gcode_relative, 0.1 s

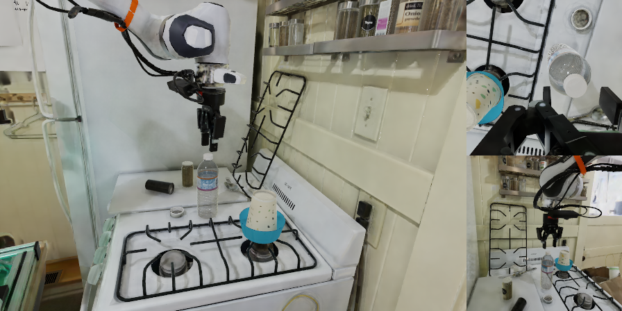R 546 141 252, -3 -1 -100, -4 100 -1, 55. Camera 286 -534 478, 42 84 -33, 90 -43 4

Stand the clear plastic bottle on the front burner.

G91 G1 X0.0 Y0.0 Z0.0 A0.0 B0.0 C0.0 S54.6
